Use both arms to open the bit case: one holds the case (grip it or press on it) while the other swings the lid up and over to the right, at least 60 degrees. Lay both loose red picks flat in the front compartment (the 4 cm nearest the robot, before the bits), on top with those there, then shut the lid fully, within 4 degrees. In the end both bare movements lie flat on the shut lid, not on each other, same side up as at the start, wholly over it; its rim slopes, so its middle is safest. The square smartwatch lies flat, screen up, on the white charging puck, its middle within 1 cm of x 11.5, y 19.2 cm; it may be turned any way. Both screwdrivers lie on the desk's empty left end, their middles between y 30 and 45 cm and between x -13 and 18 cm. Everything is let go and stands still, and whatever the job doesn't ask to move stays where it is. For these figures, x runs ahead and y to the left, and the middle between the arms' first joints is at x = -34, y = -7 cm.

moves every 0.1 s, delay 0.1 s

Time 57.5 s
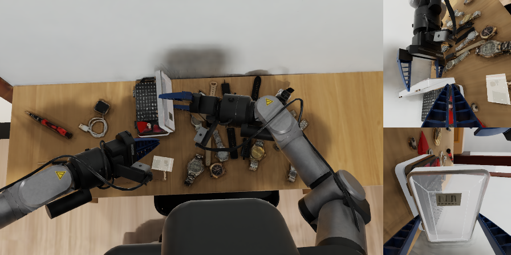C576 R485744330405525519474403498093e581706260 L481738299578548541494570429004e386668231

L510504485529533520500e502499509
L504507487529533520500e502498509
L498511489528532521500e502498508
L493514494527530522500e502499508
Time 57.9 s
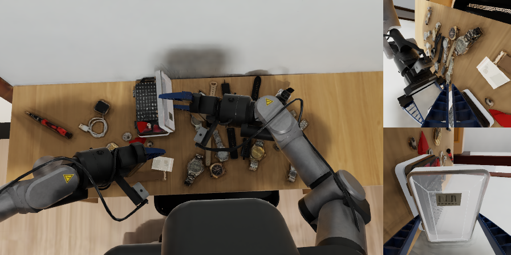C576 R485744330405525519474403498093e581706260 L484740293577558524446581476004e387667235

L489514499527529522500e502499508
L485514504526528522500e502498508
L482513508524526522500e502498508
L481511512522524521500e502498508
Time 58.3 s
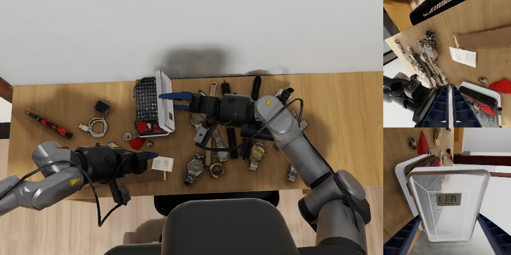C576 R485744330405525519474403498093e581706260 L478746293564574520424557532004e388666238

L481508515520521520500e502498507
L481506517518519518500e502499506
L483503516516516516500e502499505
L483502516513513514500e502499505
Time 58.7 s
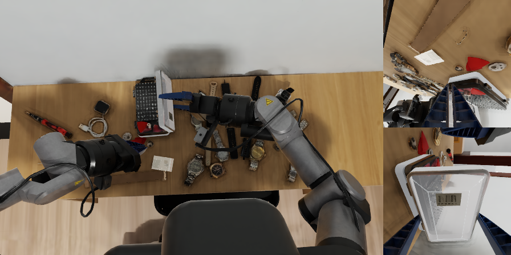C576 R485744330405525519474403498093e581706260 L470750299548584526428521566004e388666240

L487501513510511512500e501499504
L490500511507507509500e501500503
L495500507504504505500e501500502
L499499503502502502500e500500501
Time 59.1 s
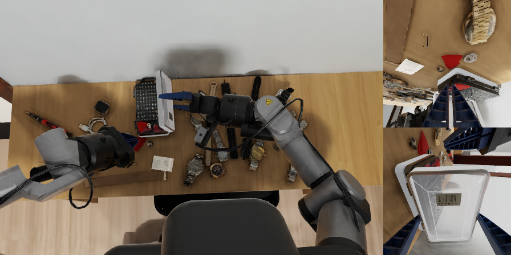C576 R485744330405525519474403498093e581706260 L464750304539587531435502576004e389665242

hold
hold
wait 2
L500509500498499502500e503507505
L499527501493498507500e512520516
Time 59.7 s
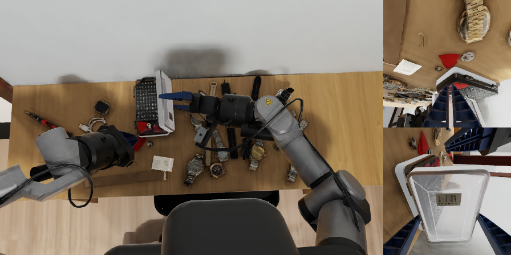C576 R485744330405525519474403498093e581706260 L464750305538587532436500577004e390666243

L499539501490497511500e520529525
L502531500492498509500e518524521
L502513500497500504500e509511510
L500503501
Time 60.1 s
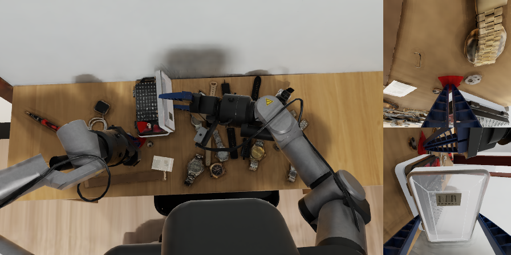C576 R485744330405525519474403498093e581706260 L464762304526594523434500575004e395674249

L498502500
L498502500
L498501500
L499501500
L499501499
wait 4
L499502499
L499502499
L495502495
L491502491
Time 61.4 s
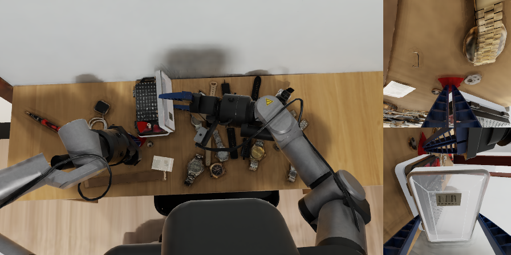C576 R485744330405525519474403498093e581706260 L464762305526594523434500575004e395674249

L488502488
L487502487
L487502487
L488502487
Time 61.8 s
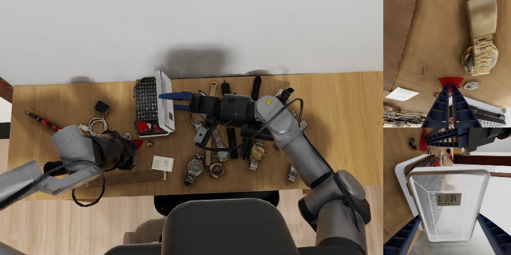C576 R485744330405525519474403498093e581706260 L460762301526594523434500575004e393672246

L492501491
L496501495
L499501497
L500494498500500500536
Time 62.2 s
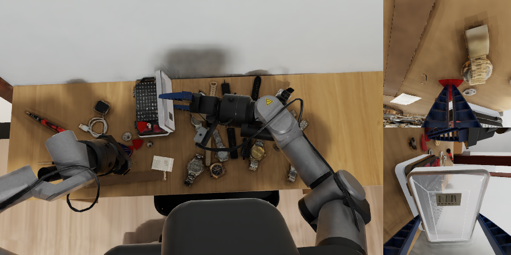C576 R485744330405525519474403498093e581706260 L457763299526594523434500575004e391670243

L500488498500500500536
L501484501500500500524
L503481505501500499505
L503480505
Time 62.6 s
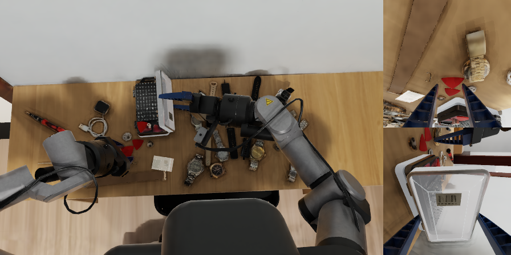C576 R485744330405525519474403498093e581706260 L457760297525594521434500575040e390668243

L503480504
L503481505
L503481505
L502485504
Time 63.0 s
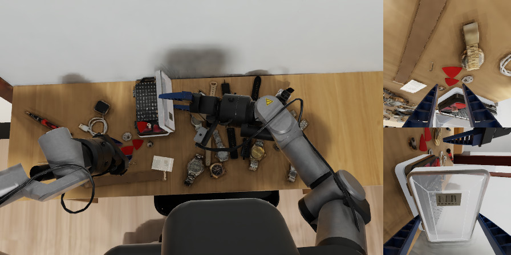C576 R485744330405525519474403498093e581706260 L457754297525594521433501575040e389664243

L503491504
L503495503
L503496503
L503496503
L503496503
L503496503
L502497503
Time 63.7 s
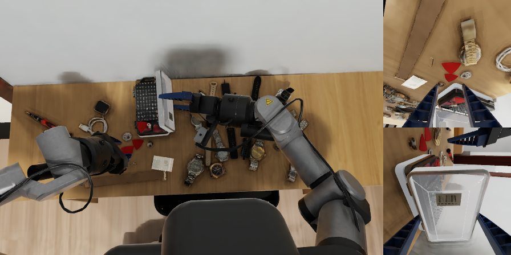C576 R485744330405525519474403498093e581706260 L457751297525594522433500575040e389663243

L502498502
hold
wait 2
L501501500498500501500e502501505
L501504500494500505500e508502517
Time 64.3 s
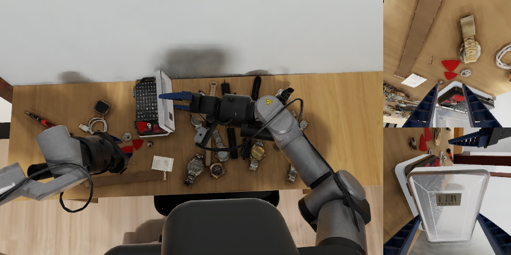C576 R485744330405525519474403498093e581706260 L457751298525594522434500575040e390663244

L500507500489500509500e516502530
L500505500487501512500e523498540
L498499501487502515500e527492542
L496494501489502515500e526489537
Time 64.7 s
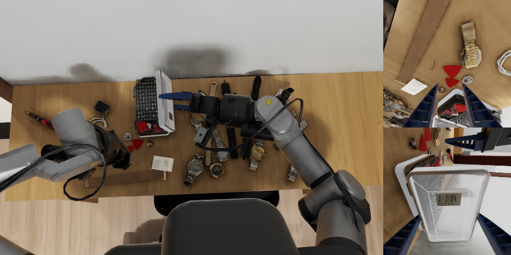C576 R485744330405525519474403498093e581706260 L457753297512599507434503575040e395663255

L497493502494501510500e519491524
L498497501498501504500e508495509
L498500500
hold
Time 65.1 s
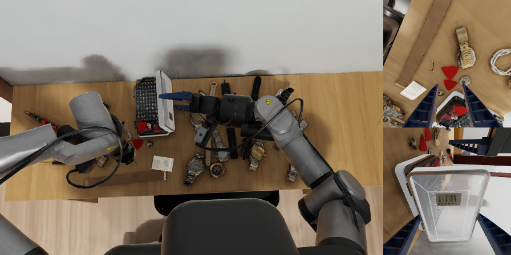C576 R485744330405525519474403498093e581706260 L456751298501600500435501576040e402660263

hold
hold
hold
L499513500e503506502
L500537500e507518504
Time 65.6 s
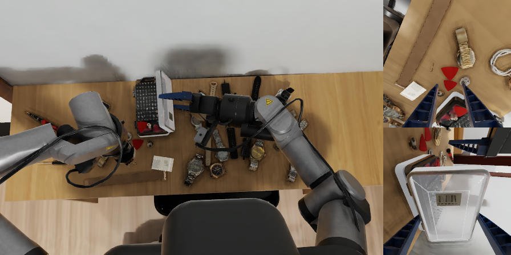C576 R485744330405525519474403498093e581706260 L456752298501600500435501576040e402660264

L499545497e508522504
L499526495e505513502
L499507498
hold
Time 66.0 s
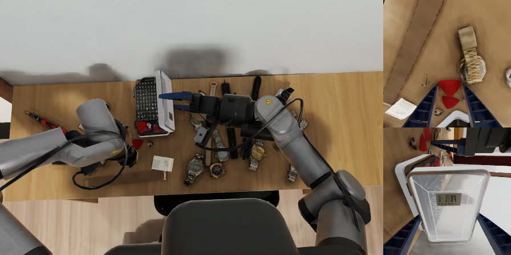C576 R485744330405525519474403498093e581706260 L456763298501600499435501576040e404665265

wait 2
L500501499500500501495
L500501499500500501495
L500501499499500500495
L500501499499500500495
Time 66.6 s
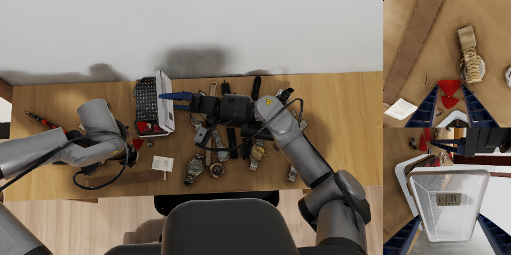C576 R485744330405525519474403498093e581706260 L456763298501600499435501576035e404666265

L500501499500500500495
L501501498500500500495
L500501498499500500495
L500501498499500500495
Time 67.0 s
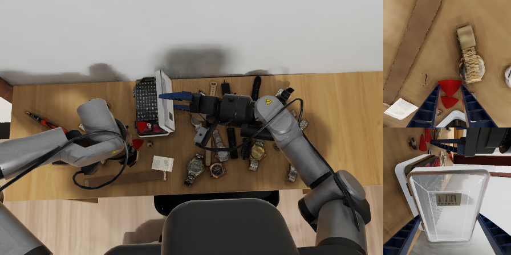C576 R485744330405525519474403498093e581706260 L456763298501600499435501576032e404666265

L500501498500500500508
L500495498
L500489498
L499484501
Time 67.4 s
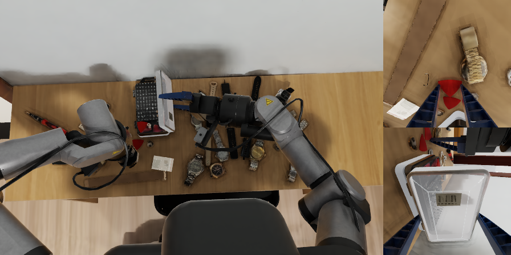C576 R485744330405525519474403498093e581706260 L456762297501600499435502576032e404665265

L500482504
L500482504
L500482504
L500482504
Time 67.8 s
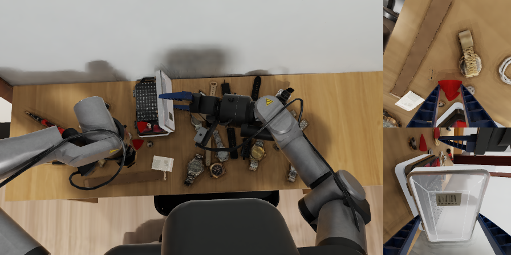C576 R485744330405525519474403498093e581706260 L456757297501600498435502576032e403662264

L500482504
L500488504e501488502
L500494504e501491502
L499498502
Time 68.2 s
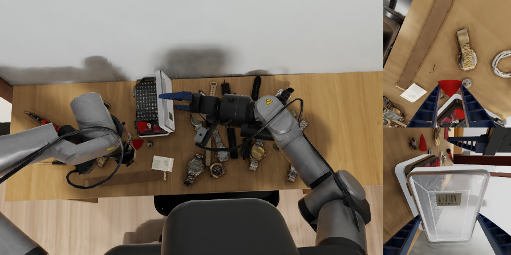C576 R485744330405525519474403498093e581706260 L456752297501600499435502576032e402658264

L500498502
L500498502
L500499502
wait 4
L502499502500501499500e501500501
L509499507500505497500e504501504
L517499514500510495500e507503507
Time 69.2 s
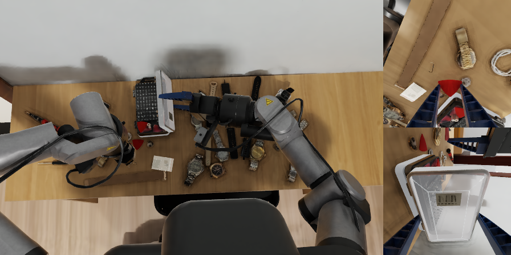C576 R485744330405525519474403498093e581706260 L457751298502600499436502577032e403658265

L525498520501515493500e511505510
L529496524502517491500e512506511
L531494526503517490500e513505511
L531493526504517490500e513505511
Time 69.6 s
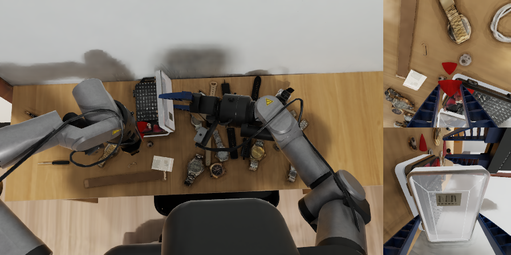C576 R485744330405525519474403498093e581706260 L466750306512599500456506589032e406659268

L529492524504515491500e513505510
L523494519503511493500e510504508
L514496512502506496500e507502505
L506498504501502498500e503501502
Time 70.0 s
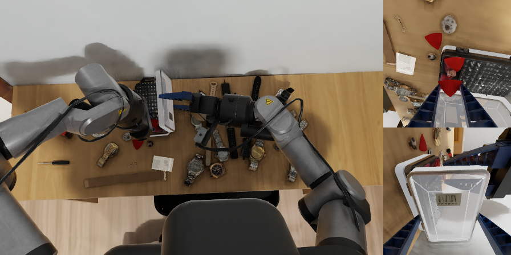C576 R485744330405525519474403498093e581706260 L476748315523597501474505597032e411661271

L503499501
hold
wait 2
L502506499e502504501
L504517499e505509502
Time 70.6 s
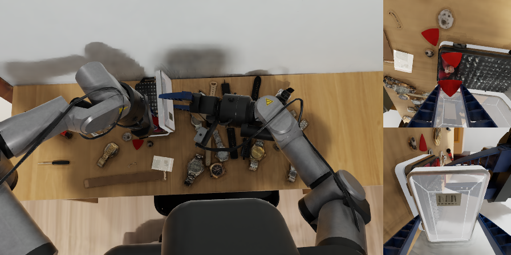C576 R485744330405525519474403498093e581706260 L477747316524597502475504597032e411661272

L505520499e506511503
L502513498e504507502
L500504499
L499502499
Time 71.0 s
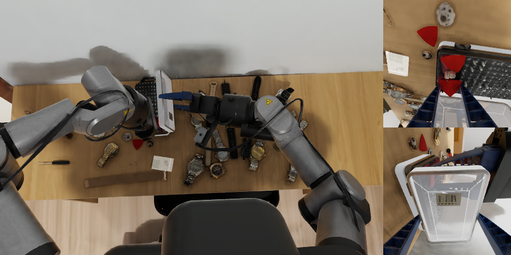C576 R485744330405525519474403498093e581706260 L479752316525597502476504597032e413664273

L499502499
L499502499
L499502499
L499502499
L499501499
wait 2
L500501500500500500514
L500501500500500500513
L500500500500500500508
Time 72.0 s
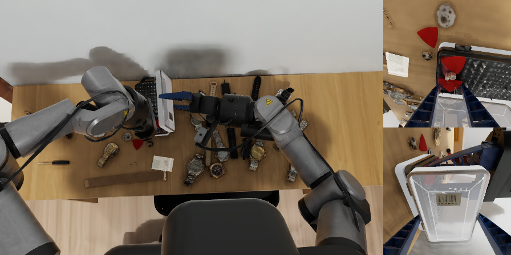C576 R485744330405525519474403498093e581706260 L479753316524597502476504597040e413664272

hold
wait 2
L498494500
L497488500
L497484501
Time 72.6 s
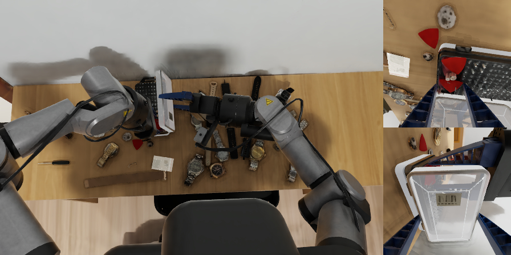C576 R485744330405525519474403498093e581706260 L478752315524597501476505597044e412663272

L499484502
L500484502501500500495
L502482502501500500495
L503483502
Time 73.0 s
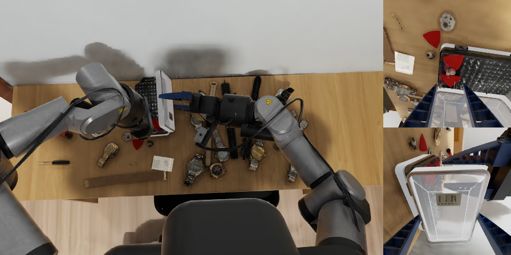C576 R485744330405525519474403498093e581706260 L477747315523597501475504597041e411661272

L502490502
L502495501
L502496501
L502496501
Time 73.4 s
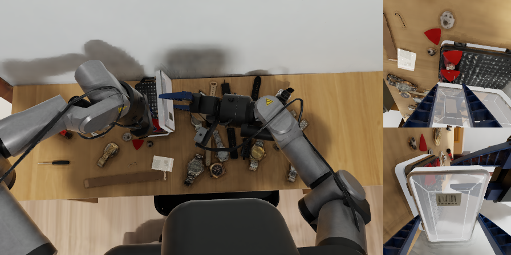C576 R485744330405525519474403498093e581706260 L477744315523597502475504597039e411659272

L502497501
L502497501
L501497501
L501498501
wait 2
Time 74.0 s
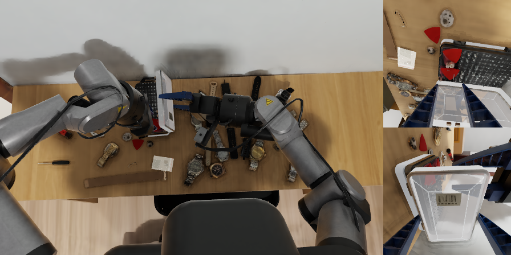C576 R485744330405525519474403498093e581706260 L477744316524597502475504597039e411659272

hold
Le500500500
L500501499499498500500e500500500
L499501498498495501500e500500500
L497502497497492501500e500500500
L496503496497490502500e500500500
L495505495497487503500e500499500
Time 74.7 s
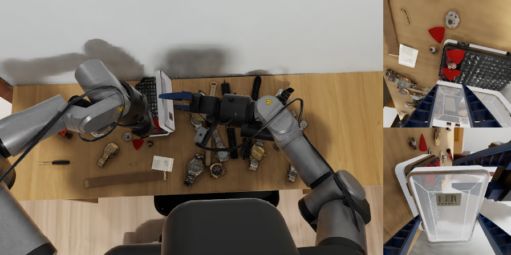C576 R485744330405525519474403498093e581706260 L477744315523597501467507594039e411659272

L494505495496485503500e500499500
L493505495496484503500e500499500
L492505494496482504500e500499500
L491506493495481504500e500499500
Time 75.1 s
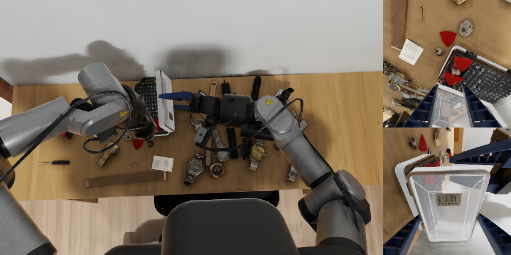C576 R485744330405525519474403498093e581706260 L475745313519598501446510583039e411659272

L491506493496480504500e500498500
L491506493496479504500e500498500
L491505493496479505500e500499500
L490505494497478505500e501499500
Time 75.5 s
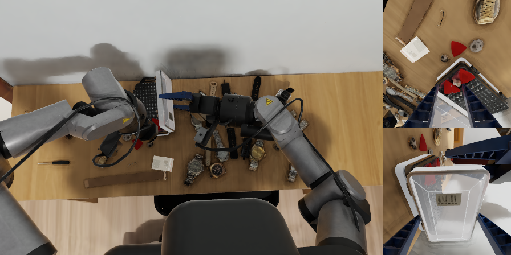C576 R485744330405525519474403498093e581706260 L472747310514599499423511562039e411658272

L492505493497478504500e500499500
L491505492497479504500e500498500
L490504493498479505500e500498500
L490504494499479505500e500498500
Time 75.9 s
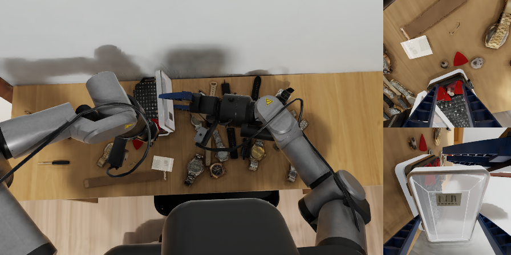C576 R485744330405525519474403498093e581706260 L469749308509600499406509534039e411658272

L491504494499480504500e500499500
L491504494499481504500e500499500
L491503495500483503500e500499500
L492503495500485503500e499499500
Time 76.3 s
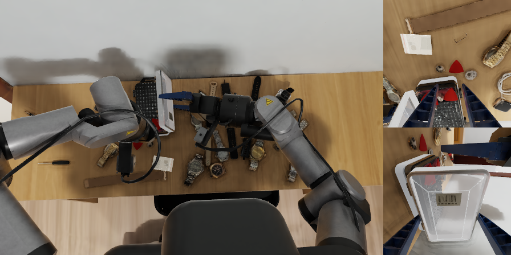C576 R485744330405525519474403498093e581706260 L466750305504600499400504505039e412657272

L493503496500486503500e500499500
L494502497500488503500e501499501
L496502497500491502500e500500500
L496502497500493501500e500500500
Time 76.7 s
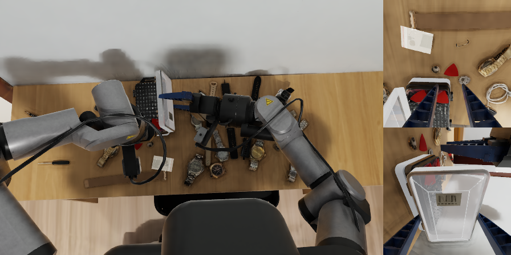C576 R485744330405525519474403498093e581706260 L464751304501600500401501486039e412657272

L497502498500496501500e500500500
L497501499e500500500
hold
hold
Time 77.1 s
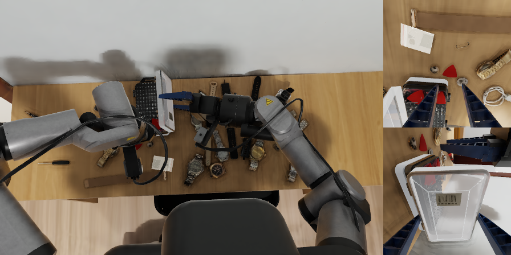C576 R485744330405525519474403498093e581706260 L463751304500600500402500481039e411657272

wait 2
L499501500500500500468
L499501500500500500468
L499500500500500500480
hold
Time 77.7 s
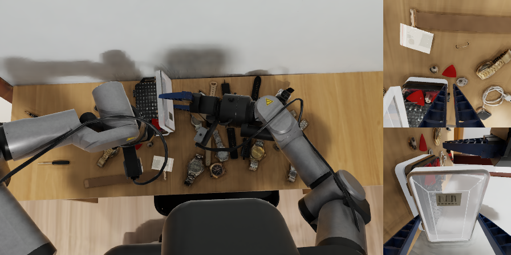C576 R485744330405525519474403498093e581706260 L463751304500600500402500481007e411657272

hold
hold
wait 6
L499501501503504501500e498498499
L497501501510514502500e492493495
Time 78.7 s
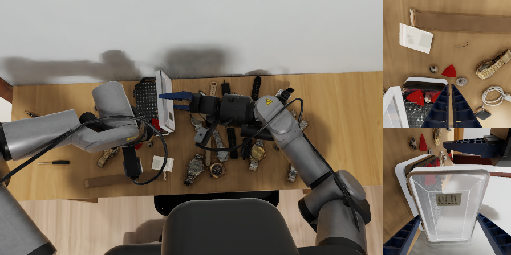C576 R485744330405525519474403498093e581706260 L463751304499600501402500482004e411656272

L499498499515522501500e487489491
L501497495512519500500e488490491
L501498497505508500500e495494496
hold
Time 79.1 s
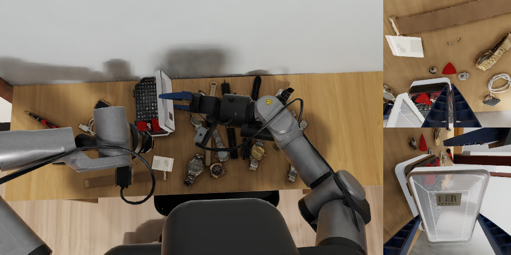C576 R485744330405525519474403498093e581706260 L463751303501599516400500505004e408654269

L501499502
hold
hold
L500512501e502507501
L500537501e506522504
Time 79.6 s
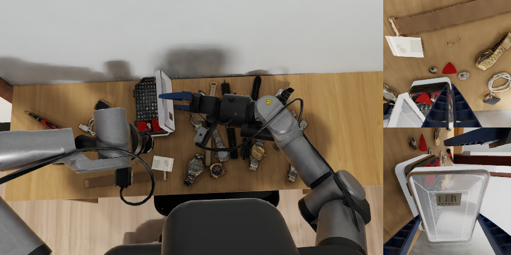C576 R485744330405525519474403498093e581706260 L463751304501598517400500506004e408654270

L500545497e507526504
L499526495e503515501
L500506499
hold
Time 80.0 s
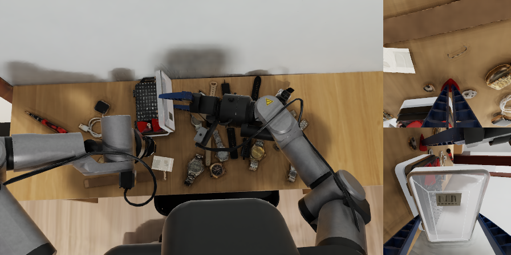C576 R485744330405525519474403498093e581706260 L463763303501599517400500505004e410661271

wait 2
L500501500
L500502500
L495502496
L490502491
L487502487
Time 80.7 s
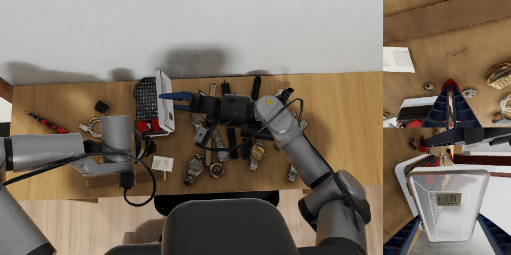C576 R485744330405525519474403498093e581706260 L463763303501598518400500506004e409661270

L487502486
L489502488
L493502492
L496502495
